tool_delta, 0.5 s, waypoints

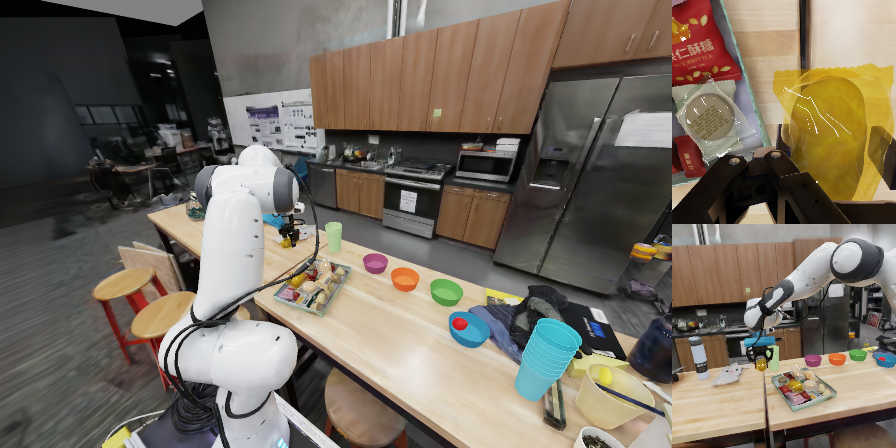R -251 564 953, -1 100 1, -75 -2 66, 55. Camera 701, -2 44 90, 100 5 0

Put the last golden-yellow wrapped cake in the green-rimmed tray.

R492398503501501474460
